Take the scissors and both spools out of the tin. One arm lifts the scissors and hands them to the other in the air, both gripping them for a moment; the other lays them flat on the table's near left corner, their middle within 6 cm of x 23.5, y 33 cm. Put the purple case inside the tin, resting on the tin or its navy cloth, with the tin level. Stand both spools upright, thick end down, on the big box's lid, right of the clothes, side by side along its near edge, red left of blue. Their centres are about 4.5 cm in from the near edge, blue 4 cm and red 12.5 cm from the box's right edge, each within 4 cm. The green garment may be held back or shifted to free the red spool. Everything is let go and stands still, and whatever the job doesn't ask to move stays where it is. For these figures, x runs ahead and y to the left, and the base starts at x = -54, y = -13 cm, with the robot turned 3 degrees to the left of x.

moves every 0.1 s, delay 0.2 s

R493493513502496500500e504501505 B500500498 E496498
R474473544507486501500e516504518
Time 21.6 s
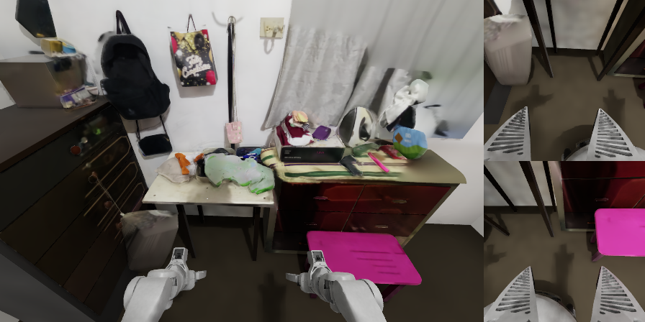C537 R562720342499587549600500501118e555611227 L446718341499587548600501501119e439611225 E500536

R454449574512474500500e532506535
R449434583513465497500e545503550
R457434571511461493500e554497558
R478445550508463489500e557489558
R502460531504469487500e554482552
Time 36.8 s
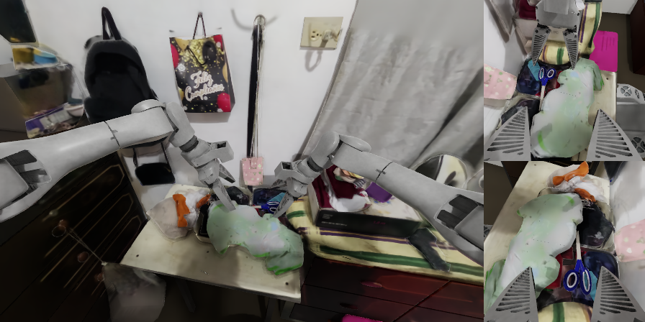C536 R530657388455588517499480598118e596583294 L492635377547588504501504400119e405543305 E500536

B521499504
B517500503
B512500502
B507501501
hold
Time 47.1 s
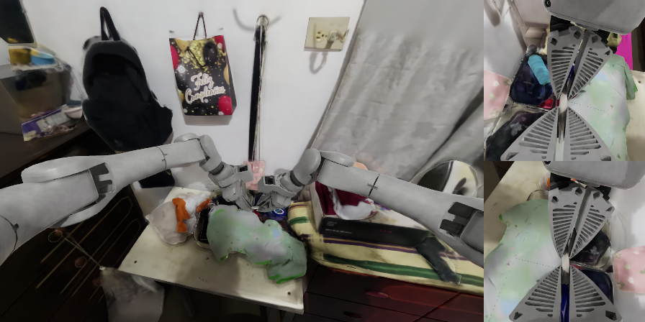C536 R517659387456585528497468595012e600580293 L509659386547588504501504400011e426549316 E500536

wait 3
R500500500501500500522
R500500500501500500522
R500501499500500500518
R499502497
R499502498
R499502498
R499501498
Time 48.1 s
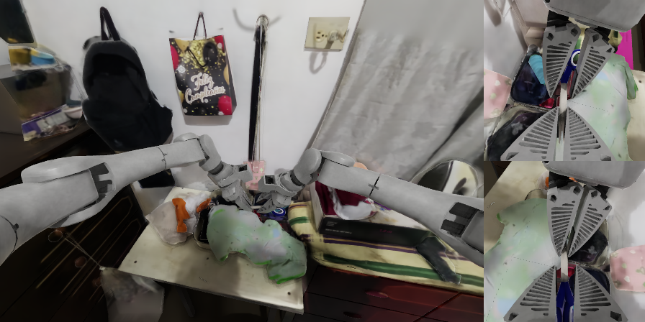C536 R517658388456585529497466594032e600580293 L509659386547588504501505400011e426549316 E500536

R500495496499499500532
R501489495500499500532
R503485497500500500517
R504485498
R504485499
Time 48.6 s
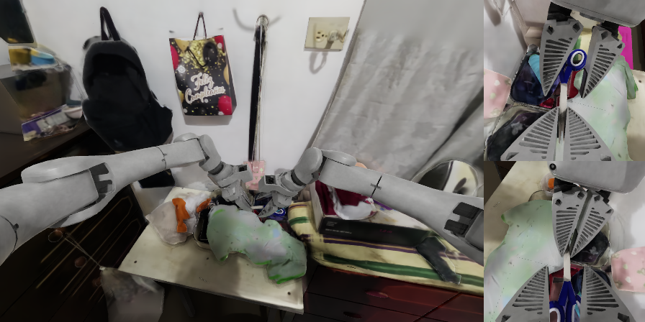C536 R518656386456585528496467594062e601580292 L509660386547588504501504400011e426549316 E500536

R503486498
R502490499
R502491502
R503490503
R502489504
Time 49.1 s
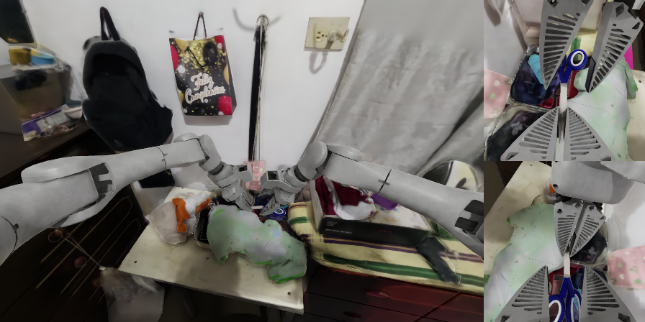C536 R519651384457586528496467594063e604578292 L509660386547588504501504400011e426549316 E500536

R502490503
R502490503
R502491503
R501492503
R501492502
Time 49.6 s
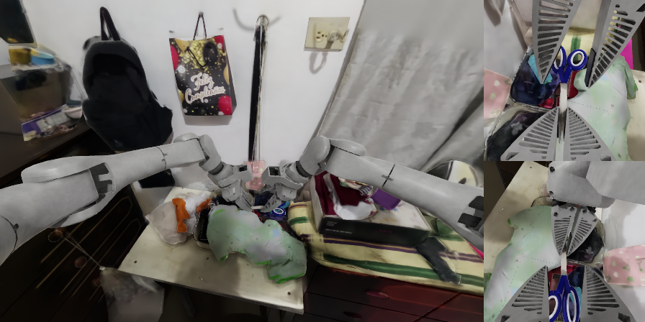C536 R520648385457586528496467594063e604576293 L509660386547588504501504400011e426549316 E500536

R501493502
R501493503
R501494502
R501494502
R501494502
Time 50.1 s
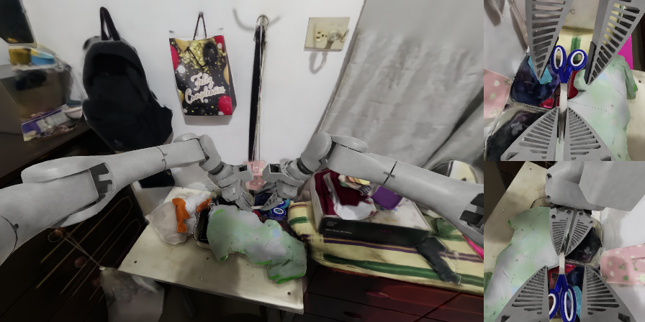C536 R520645386457586528496467594063e605575294 L509660386547588504501504400011e426549316 E500536

R501494502
R501495502
R501495502
R501495502
R501495502
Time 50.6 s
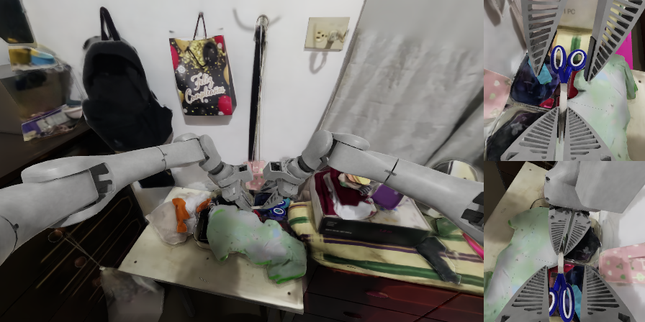C536 R521644386457586528496467594063e605575294 L509660386547588504501504400011e426549316 E500536

R500495502
R500495502
R500495502
R500495501
R500495501
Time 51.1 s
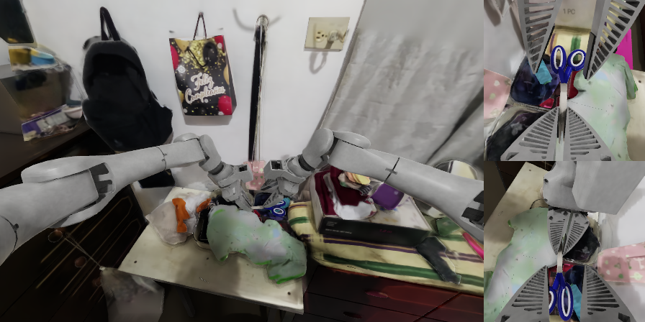C536 R521643386457586528496467594063e605574294 L509660386547588504501504400011e426549316 E500536

R501495502
R501496502
R500497501
R500498501
R500498501
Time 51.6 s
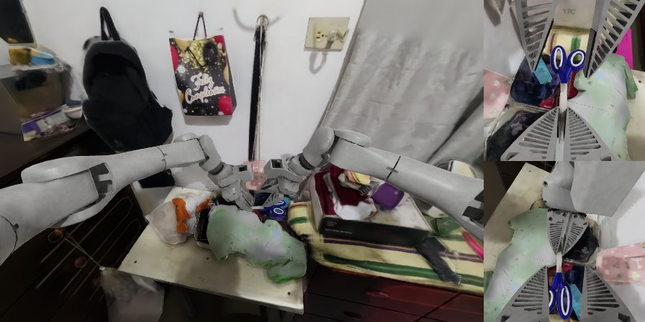C536 R521642386457586528496467594063e605574294 L509660386547588504501504400011e426549316 E500536

R500498501
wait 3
L497499501e499499500
L488498505502502500490e494498498
L475496509504503500490e486496495
L460495512506505501490e479494492
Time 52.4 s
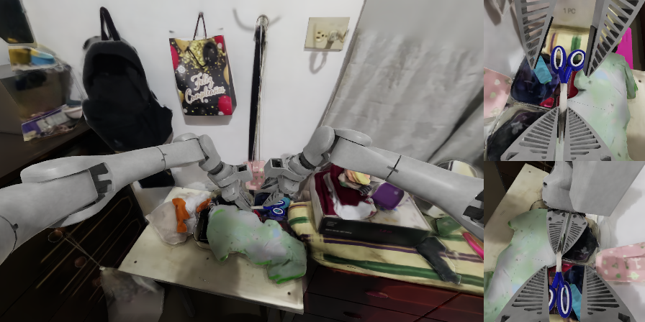C536 R521641387456585528497467594063e605574294 L508659386547588504501505400011e425549316 E500536

L448493513507507502490e473492489
L437491511508508503490e469490486
L428490506508508503490e465488481
L421489499508510504490e463487478
L415489491507511506490e464485475
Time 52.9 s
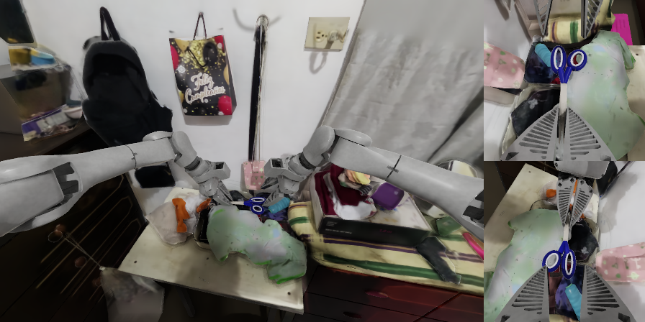C536 R521641387456585528497467594063e605574294 L485656391546588508490515402011e414545311 E500536

L413490483506511507490e465484472
L413490476505512508490e467484470
L415490469504512508490e470484469
L421490464502511508490e474484469
L427492462501510508490e478485470
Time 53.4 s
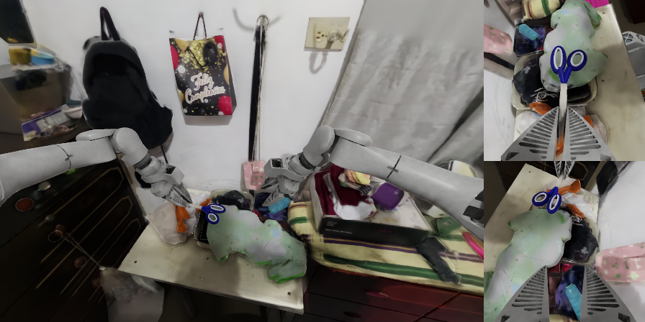C536 R521641387456585528497467594063e605574294 L444651383539592509468522408011e397538298 E500536

L436493463501509507490e482487473
L447494466500507506490e486489476
L461495474499505505490e490492483
L476497484500504503490e495495490
L489498494e498498495
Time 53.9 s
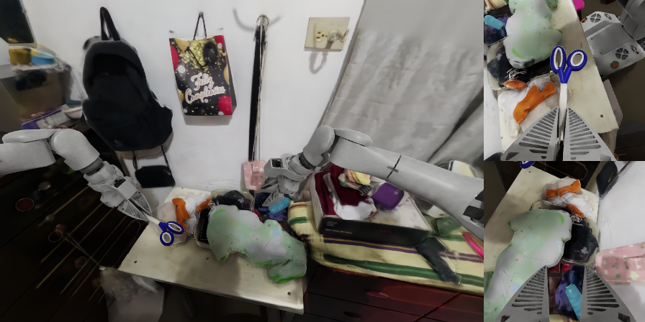C536 R521641387456585528497467594063e605574294 L414647366529595505453519414011e387532285 E500536

L495500498
L498501500
L498501499
hold
hold
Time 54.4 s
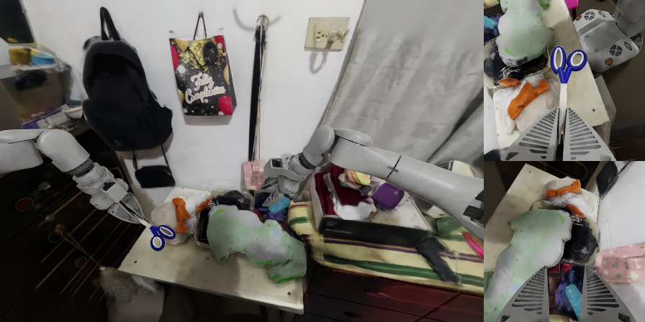C536 R521641387456585528497467594063e605574294 L410646363528596505451518415011e386531283 E500536

hold
L501521494496491497490e502509504
L497567479488472491490e506531508
L484605459481457489490e510550509
L475597452482464494490e510546505
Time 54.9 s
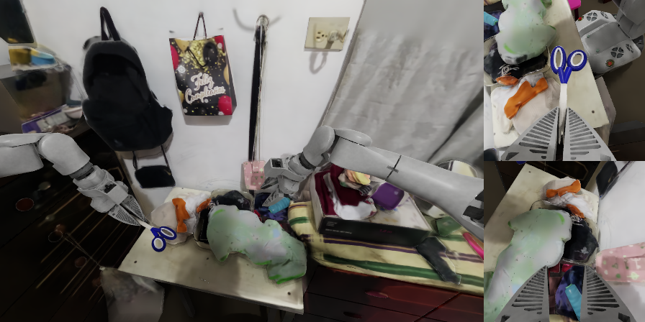C536 R521641387456585528497467594063e605574294 L409652362531595504460517410011e387533283 E500536

L485552469490483499490e505524502
L498515490497495500490
L502501500
hold
hold
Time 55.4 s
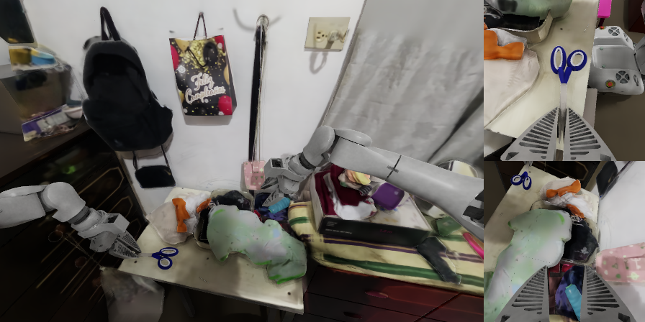C536 R521641387456585528497467594063e605574294 L403680349537593501497502400011e389547285 E500536

hold
hold
hold
L501506501
L501512501
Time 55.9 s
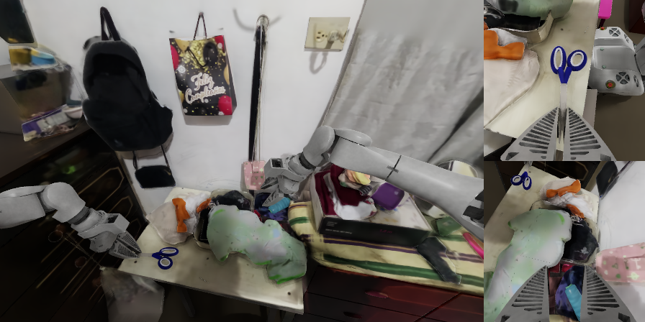C536 R521641387456585528497467594063e605574294 L403680349537593501498502400011e389547285 E500536

L502515501500500499490
L503515501
L504514501
L504511500
L503509499
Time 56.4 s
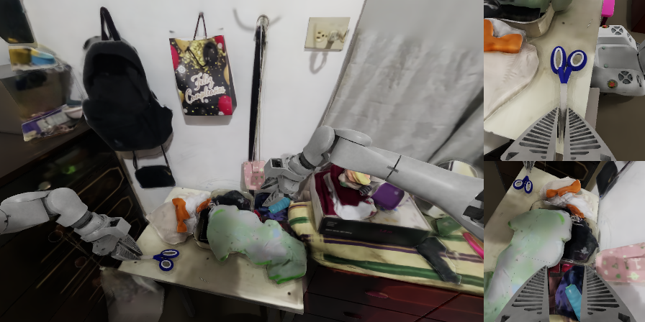C536 R521641387456585528497467594063e605574294 L403686349537593502500502400011e392551288 E500536

L502508500e509509509
L502508500e510509510
L503501505
L503498504
L502498502500501499524e503504502
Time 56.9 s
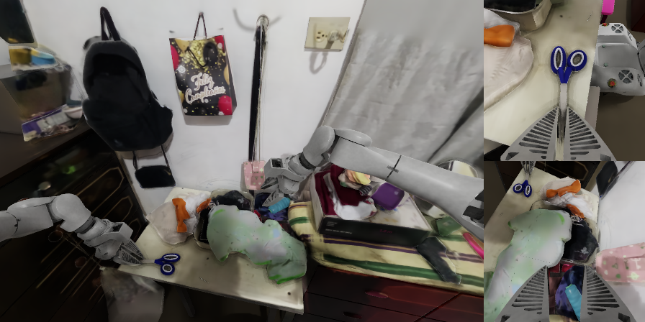C536 R521641387456585528497467594063e605574294 L403691348537593501500501400011e395554291 E500536

L501499502500501499524e503504502
L501502498500501500519
L501502497
L498500499
L498500501
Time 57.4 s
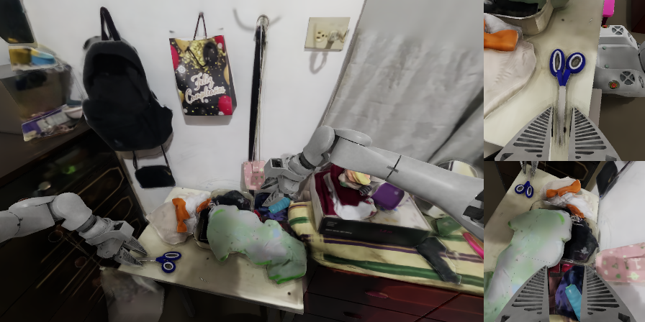C536 R521641387456585528497467594063e605574294 L404691349538592501499502400033e396555291 E500536

hold
L500494499
L499488499
L496485501
L496484502
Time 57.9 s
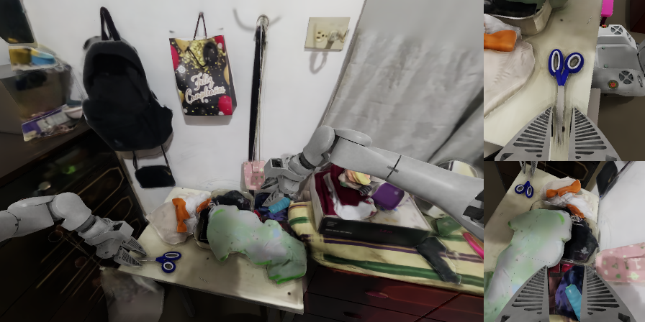C536 R521641387456585528497467594063e605574294 L404689349538592501498502400033e395554290 E500536

L496483502
L496483502
L497483503
L498483503
L499488503
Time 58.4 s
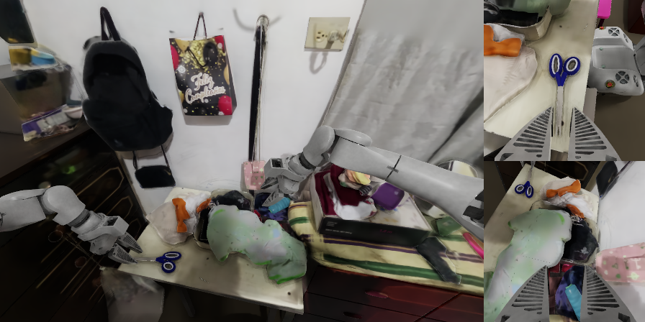C536 R521641387456585528497467594063e605574294 L402682348538593500498501400033e391549287 E500536

L499494503
L500497503
L501498503
L502498503
L502498503
L501498503
L500499502
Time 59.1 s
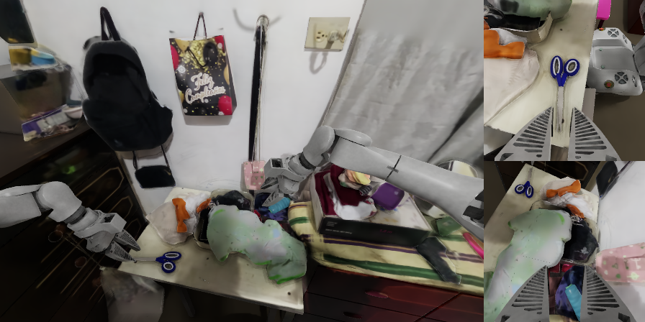C536 R521641387456585528497467594063e605574294 L402679348538593501498501400033e389546285 E500536

hold
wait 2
R501499502e501500499
R503495506502499500500e502499499
R506489512504498501500e504497499
R511483518506497500500e506495498
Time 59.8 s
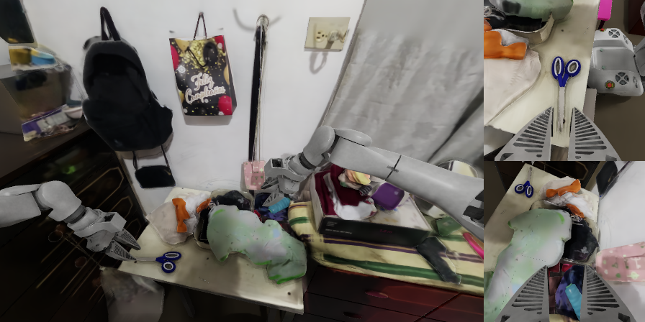C536 R521641387456585528497467594063e606573294 L402679349538593501499502400033e389546285 E500536

R516479522508495500500e508494498
R520474524510494500500e510492497
R525471525510493499500e511491497
R529468525511492498500e511490498
R533464525512492497500e512488497
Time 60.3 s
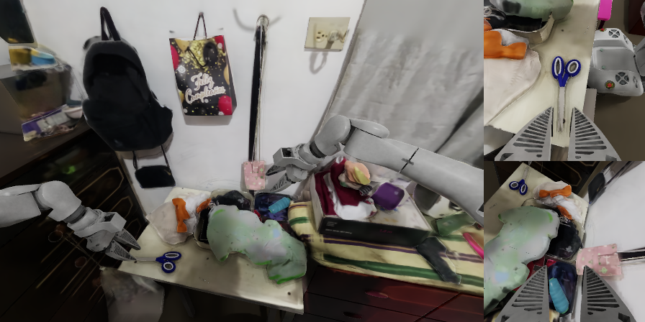C536 R528630396453581535490455589063e609570293 L402679349538593501499502400033e389546285 E500536

R537463522513491495500e513487496
R541461519513490494500e513487495
R544461515513490493500e514486494
R548462510513490492500e514485493
R551463505513489490500e514484493
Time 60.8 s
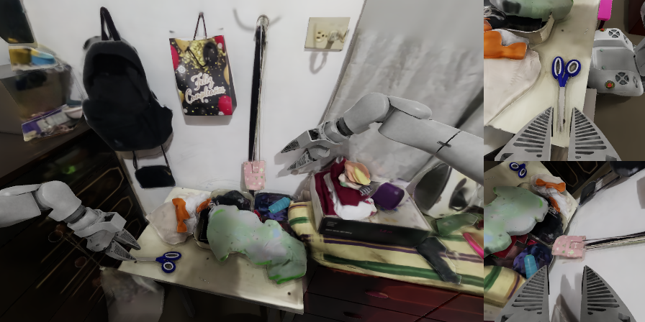C536 R545611407451575545473438574063e615564292 L402679349538593501499502400033e389546285 E500536

R553466500512489488500e514484493
R554468496511490487500e513483493
R554470492510490487500e512483492
R555473489508490487500e511483492
R555476486507491486500e511484492
